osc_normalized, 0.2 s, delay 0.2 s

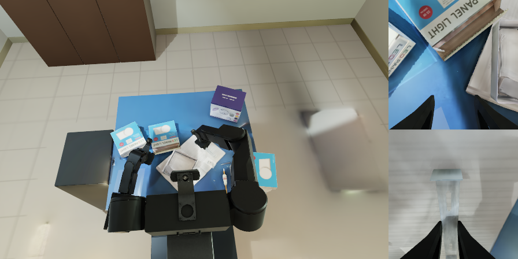R 481 -122 16, -15 -13 -98, 65 -76 1, 18. L 397 216 125, 38 -20 -90, -46 -89 0, 45. Camera -139 -20 1330, 50 -3 -87, -7 -100 -1

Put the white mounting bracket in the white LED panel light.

[-0.087, 0.093, 0.146, 0.009, -0.049, -0.070, 0.79, 0.000, 0.000, 0.000, 0.000, 0.000, 0.000, 0.08]
